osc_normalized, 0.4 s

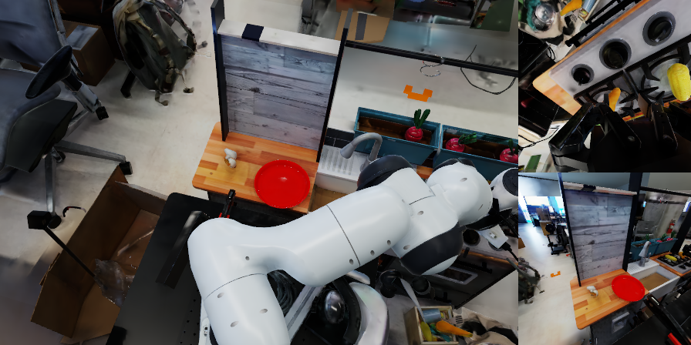R 554 -572 90, 29 -18 -94, 51 86 -1, 52. Camera -185 -96 1265, 50 15 -85, 29 -96 0

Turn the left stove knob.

[-0.172, -0.285, -0.062, -0.105, -0.115, -0.475, -0.17]
